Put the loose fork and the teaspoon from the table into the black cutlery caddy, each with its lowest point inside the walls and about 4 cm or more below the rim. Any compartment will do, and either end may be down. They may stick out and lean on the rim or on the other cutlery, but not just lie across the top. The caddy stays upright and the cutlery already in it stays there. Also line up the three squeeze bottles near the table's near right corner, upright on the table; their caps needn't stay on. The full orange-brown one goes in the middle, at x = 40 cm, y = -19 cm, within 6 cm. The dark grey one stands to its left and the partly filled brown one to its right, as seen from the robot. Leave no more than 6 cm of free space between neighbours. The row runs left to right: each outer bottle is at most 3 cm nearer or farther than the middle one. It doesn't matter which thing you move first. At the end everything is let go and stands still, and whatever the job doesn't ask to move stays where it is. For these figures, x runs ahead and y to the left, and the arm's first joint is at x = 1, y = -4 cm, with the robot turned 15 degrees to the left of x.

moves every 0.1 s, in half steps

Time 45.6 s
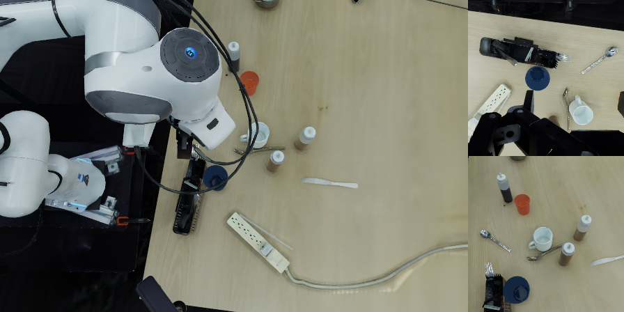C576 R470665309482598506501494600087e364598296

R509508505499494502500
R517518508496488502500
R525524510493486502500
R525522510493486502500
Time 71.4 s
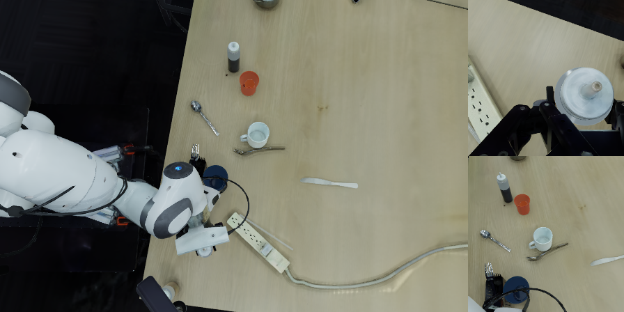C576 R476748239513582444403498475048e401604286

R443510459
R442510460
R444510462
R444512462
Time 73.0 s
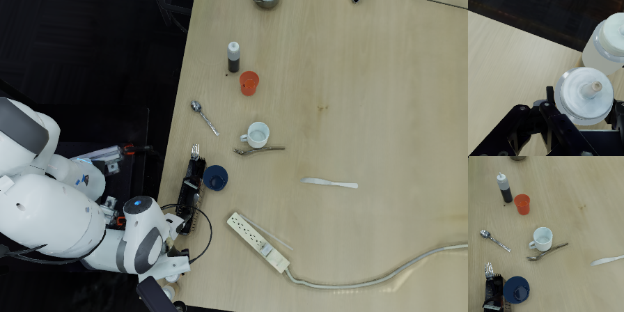C576 R452760221513582444403498475048e404607277

R494514498
R497512498
R498506499
hold
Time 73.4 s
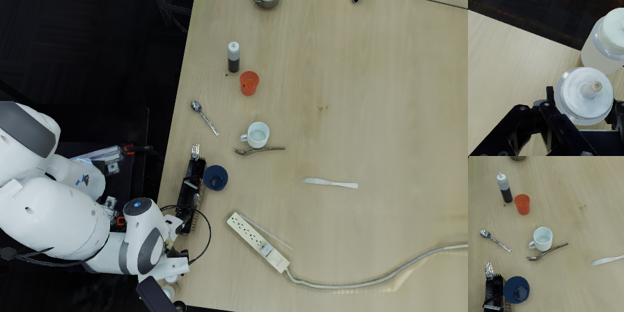C576 R451762221513582444403499475048e406608276

hold
hold
R499500502500500497539
R499500502498500499539
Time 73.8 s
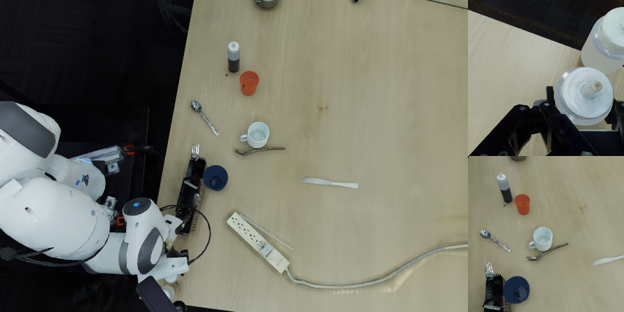C576 R451762221514581444403499475052e406608276

R499500502500500500539
R500500503500502500531
R499500502500502500522
R500500500500500500513
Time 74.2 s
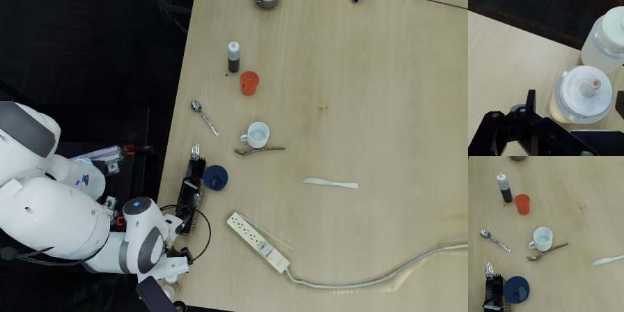C576 R451762221514581444403499475085e406608276

hold
hold
hold
R498480516
R497460533
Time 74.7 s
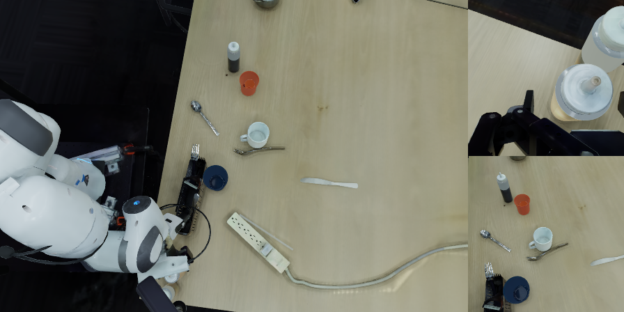C576 R451760223514581444403500475087e404607278

R497448550
R497452553
R506466558
R514472561499498502500
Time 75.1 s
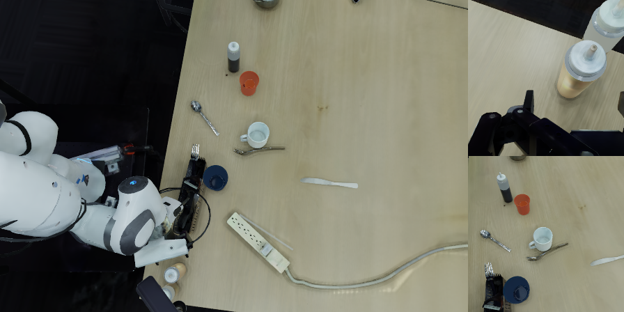C576 R452751234515581444403500474087e391601284

R518480562
R519484560
R524490561500498500500
R524492564
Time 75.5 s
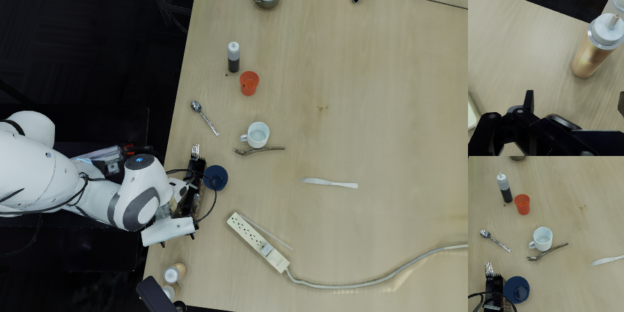C576 R457748248516582444404500473087e387600288

R525494562
R525492562499498502500
R528494562
R526494561
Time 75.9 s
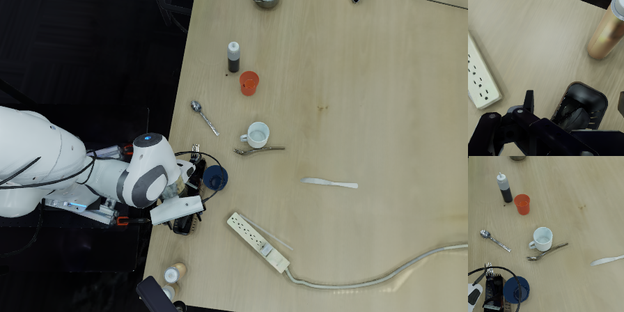C576 R463747261517581444404500471087e387600292

R528494562499498502500
R527496564
R528498562
R529496560500498500500
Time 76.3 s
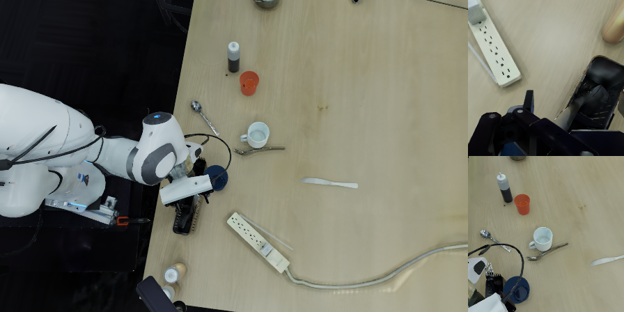C576 R468745274518581445405500470087e389600295

R528496562
R526496561
R528496562499498502500
R530496563
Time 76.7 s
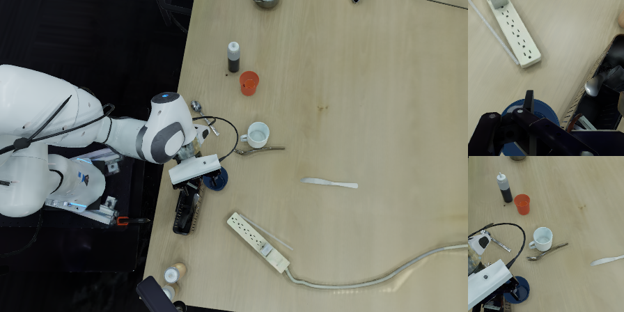C576 R474744287519581445405500467087e392601299

R527496564
R527496564500498503500
R528498565
R528498562
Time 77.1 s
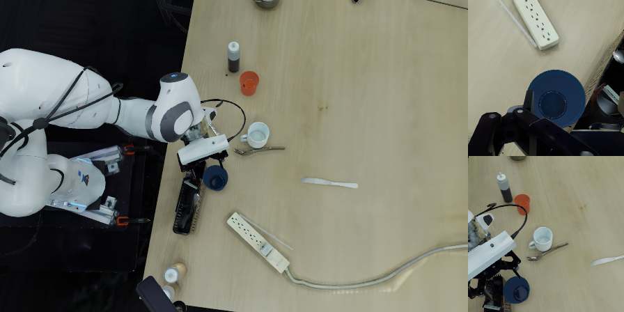C576 R480743300519582446406500466087e396602302

R528496562500498500500
R528496562
R526496561
R528498562499500502500
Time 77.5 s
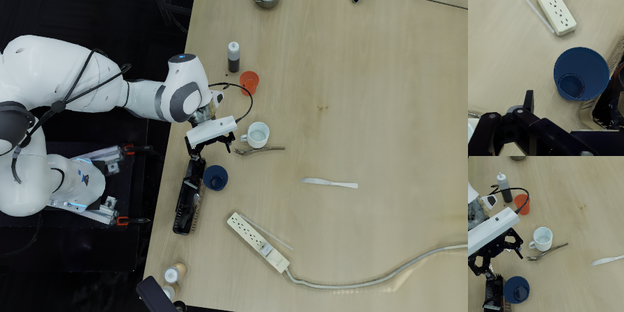C576 R486741313521582446406500465087e400605306

R528498565
R528496565499498502500
R530496563
R527496564499498502500
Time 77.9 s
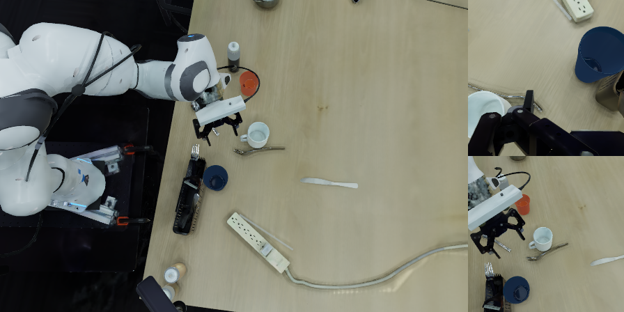C576 R491740327521581446407500463087e406608310

R527498564
R526498565500498500500
R523498566
R520500566499498502500
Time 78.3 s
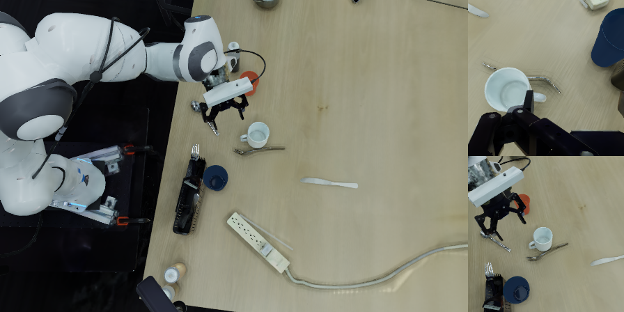C576 R496739340523581447408500461087e411611315

R519500567
R519500570500498500500
R516500568
R513502565500498500500
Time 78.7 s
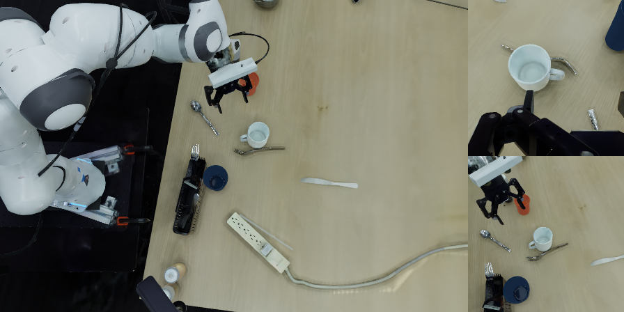C576 R500739354524581447409500459087e415616320

R510504569
R511504571
R509502570499500502500
R506504568499498502500
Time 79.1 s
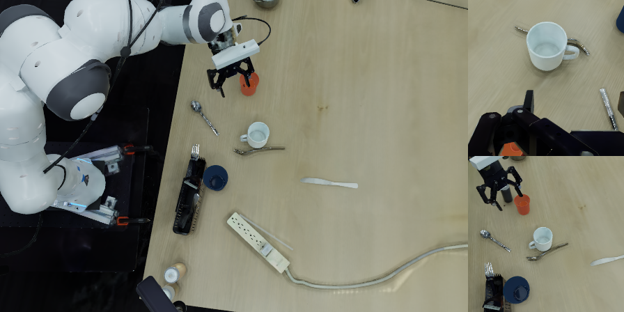C576 R502739368524581447409500458087e419622327

R503506568
R502506570502498501500
R499506570
R497508569499498502500
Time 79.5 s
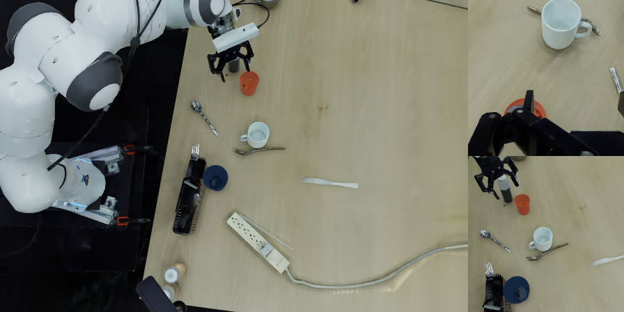C576 R501740383525582448410500456087e421628333

R495508569
R493510571
R493508568500498500500
R492510567
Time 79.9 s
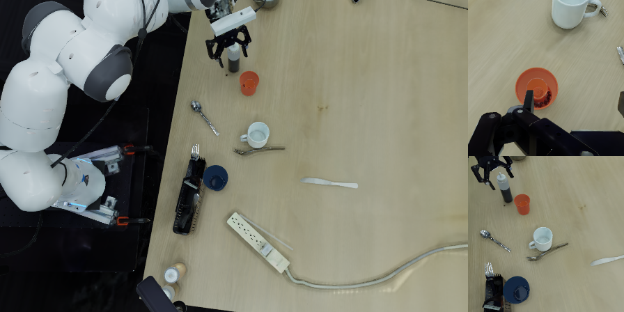C576 R500741397526581448411500454087e422637341

R489510567
R489510567499500502500
R489510570
R489510567502498501500
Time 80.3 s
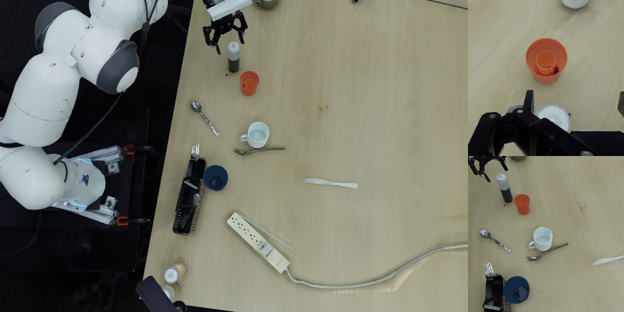C576 R497743411527581449412500453087e421646349

R494508541
R493506532
R497506533
R491508544499500502500
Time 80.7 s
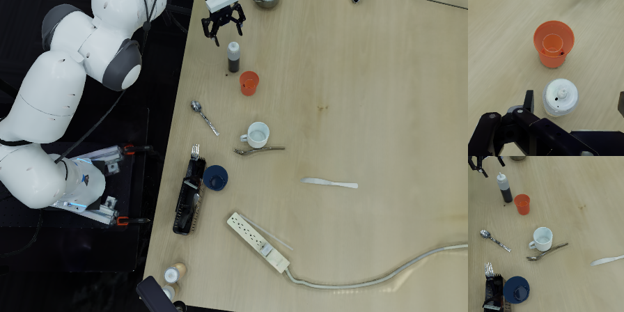C576 R496744419527582449412500452087e420653354

R492508527
R499504517
R502504517
R497506520500498500500
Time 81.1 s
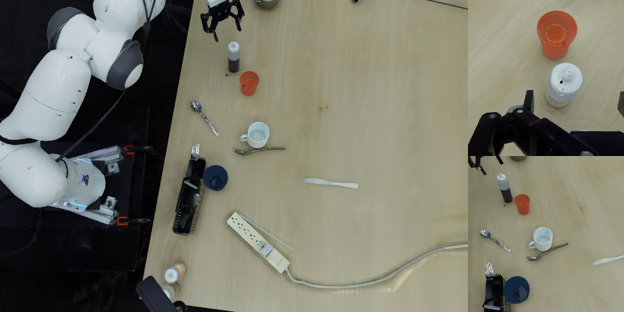C576 R495744424527582449412499452087e419659358

R494506518
R499502512
R501504511
R499508514
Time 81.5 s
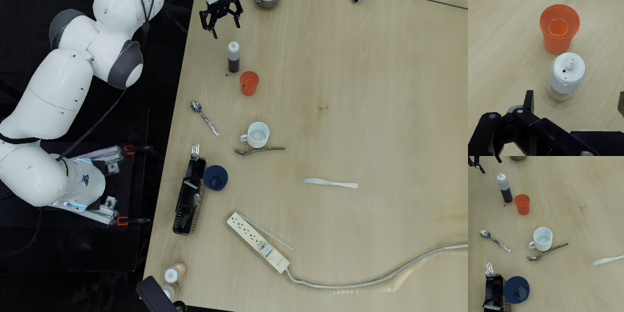C576 R494745427528582449413500451087e418663360

R496506515
R500502507
hold
R502504497
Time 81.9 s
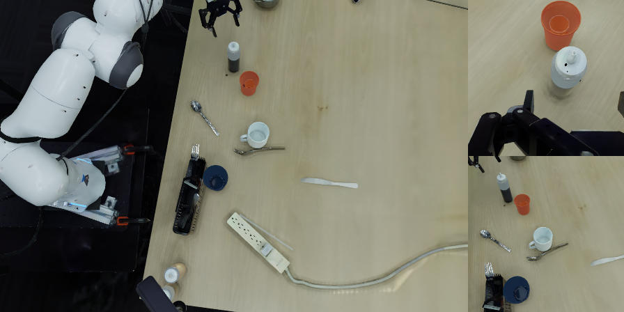C576 R494745428528581449413500451087e416667361

hold
hold
hold
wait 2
R507512490
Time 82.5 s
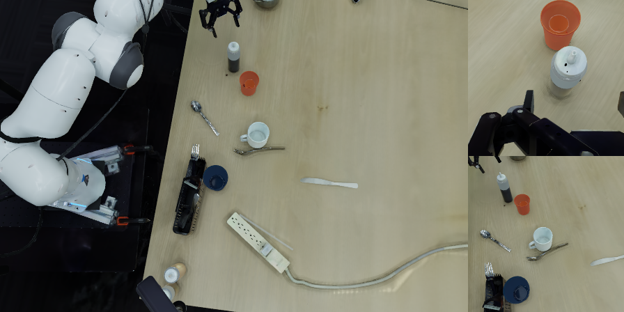C576 R494746428528581449413499451087e417667361

R513524480
R518536471
R517538468499500502500
R514534473
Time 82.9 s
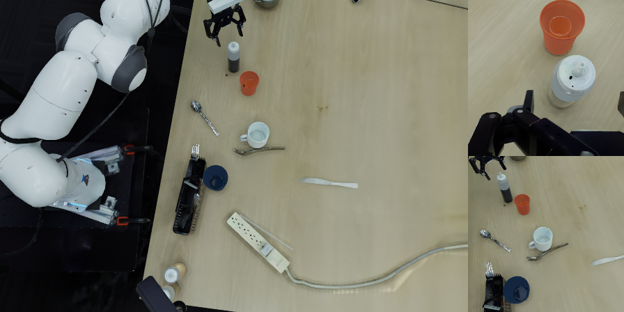C576 R497753423527582449413498452087e420665359

R511532479
R509526485
R507520485
R507516488
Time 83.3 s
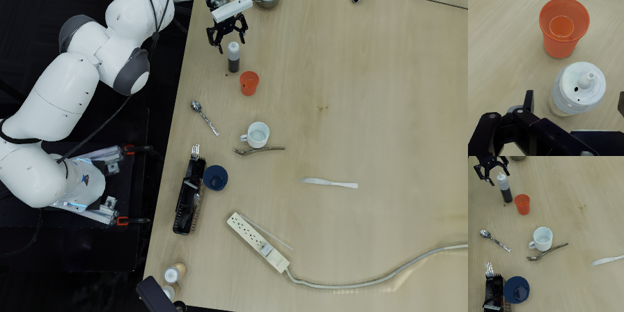C576 R499758419527582449413498452087e422666357

R506512489
R503510492
R503510492
R505510491
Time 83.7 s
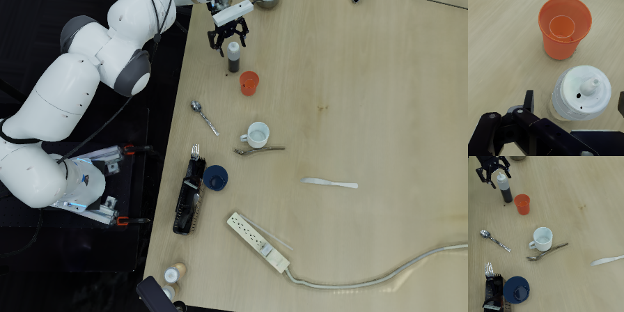C576 R500761418527582449413498451087e422666357

R503508492
R504506495501500498460
R501502498501500498460
R500500497498500499460
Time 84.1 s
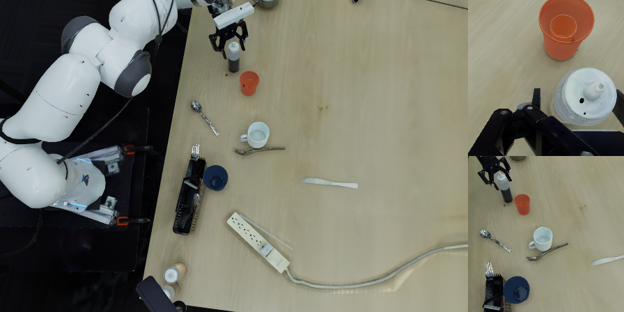C576 R500762417527582449412499452069e423665356

R500498497498500499460
R498498499498500499460
R501498498500500500460
R501498498500498500460
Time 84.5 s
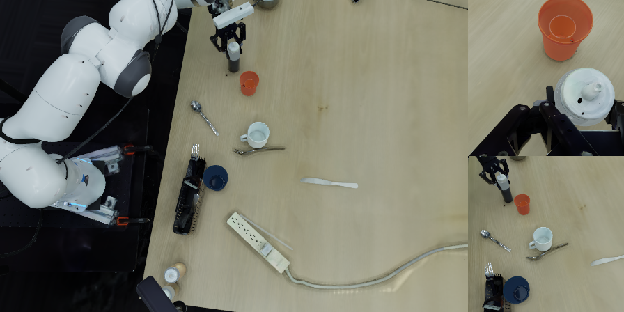C576 R500762417527582449413498452048e423665356

R501498498500498500460
R500498500500500500460
hold
hold
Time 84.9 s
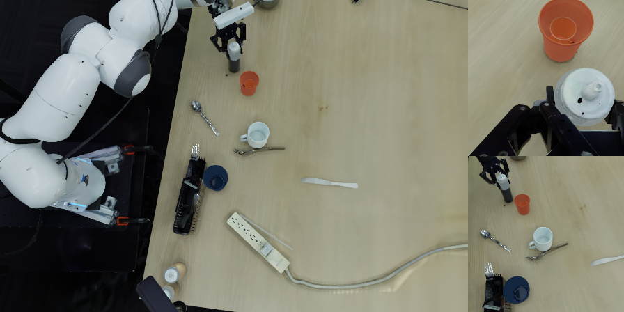C576 R500762417527582449413499451048e423665356

hold
hold
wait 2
R501476496
R502452491
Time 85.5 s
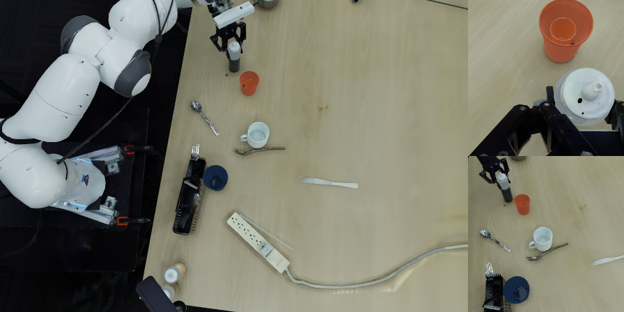C576 R501760417527582449413498451048e423663355

R504432478500502500490
R506432469
R509444459500504500490
R511448456500506500490
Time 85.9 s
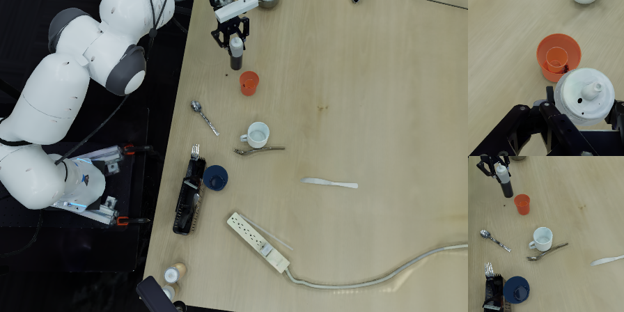C576 R502747411526582448412498453048e423653351

R511450453500506500490
R512452451500506500490
R511452450500506500490
R513452450
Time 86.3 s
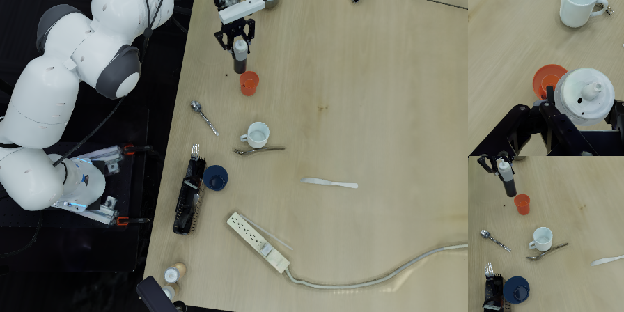C576 R506736400523581447409498458048e424642345

R511452450500504500490
R511454450500506500490
R513454450500506500490
R515454448500506500490
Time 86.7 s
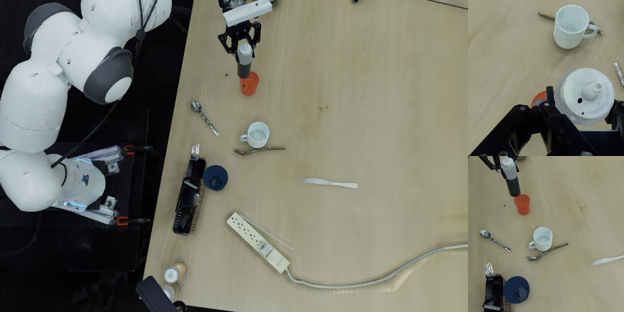C576 R509726390521581446408498462048e423634338

R512452449500506500490
R512452449500506500490
R512452449500506500490
R512454449500506500490
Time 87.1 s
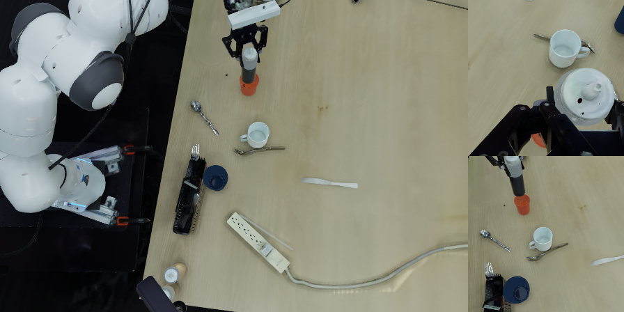C576 R512715380519581445406499466048e421628333

R510456447500506500490
R509456446500506500490
R507460442500506500490
R506462439500506500490
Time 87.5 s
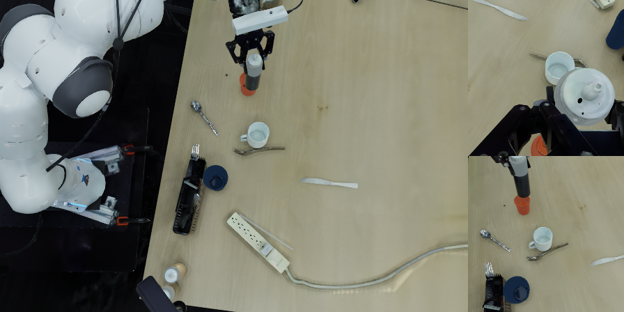C576 R515706369516581444405498470048e419622327

R505464438500506500490
R504464440500506500490
R500468437500506500490
R499470436501506498490
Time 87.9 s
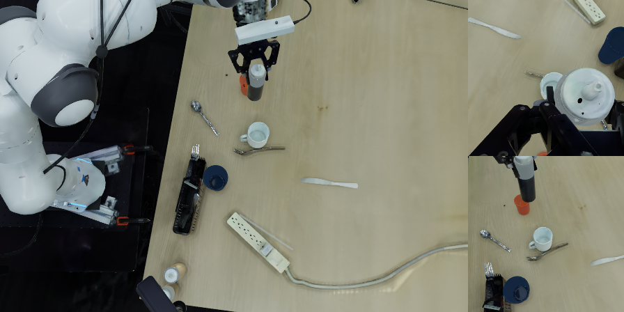C576 R516699356513581443403498475048e416617321

R497474432501506498490
R496474434500506500490
R494480432500506500490
R493482434500506500490
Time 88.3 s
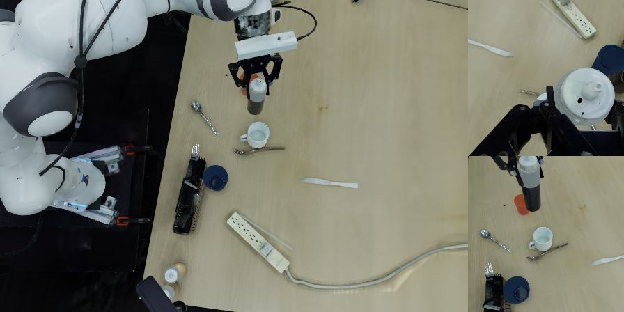C576 R515694342511581443402499479048e411612316

R491486430501506498490
R488486430503506500490
R487490432503504500490
R485492431500506500490
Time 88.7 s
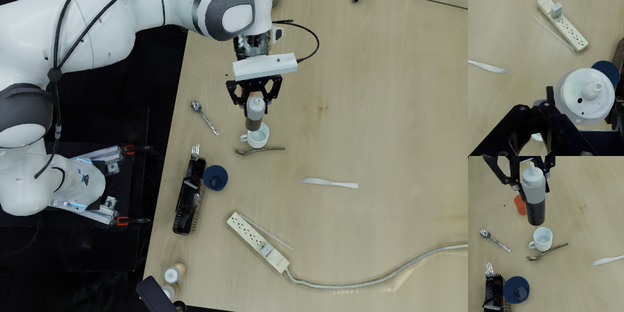C576 R513691328508582443401499484048e406608310

R485496431
R483498431500506500490
R483498431501506498490
R481500430501506498490
